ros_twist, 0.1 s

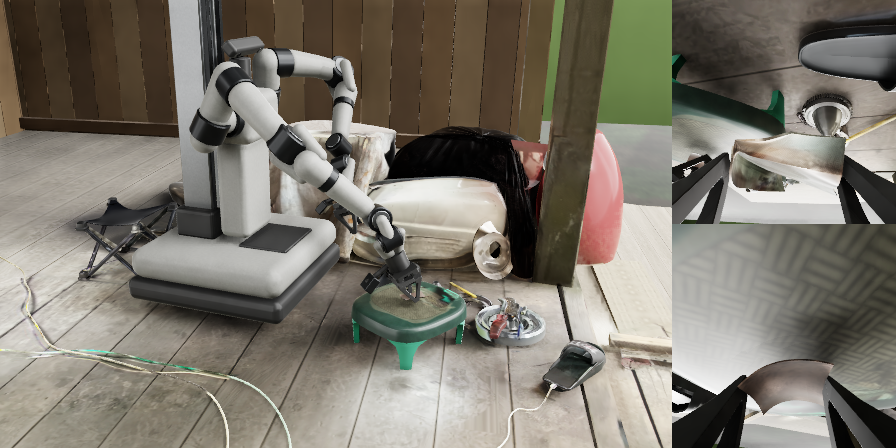R 524 -132 148, 35 20 -91, -59 80 -5, 47. L 314 66 239, 40 -13 -91, 12 99 -9, 66. Camera 853 -1665 912, -31 89 -34, 94 33 0

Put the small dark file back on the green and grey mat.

right_twist: {linear: {x: -0.014, y: -0.002, z: -0.035}, angular: {x: 0.00, y: 0.00, z: 0.00}}
right_gripper: {position: 0.041}
left_twist: {linear: {x: -0.005, y: 0.017, z: -0.040}, angular: {x: 0.01, y: 0.07, z: 0.68}}
left_gripper: {position: 0.050}
